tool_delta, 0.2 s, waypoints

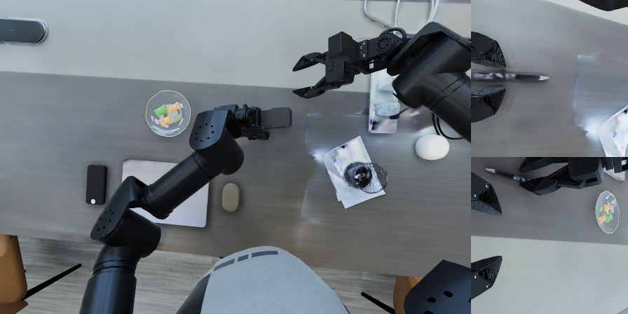R 134 704 210, -67 75 0, 0 0 100, 59. L 57 774 78, 42 91 0, 1 -1 -100, 27. Camera 787, -6 100 -3, 100 6 0

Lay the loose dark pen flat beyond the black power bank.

R499500500500500500501 L496498498500499501473
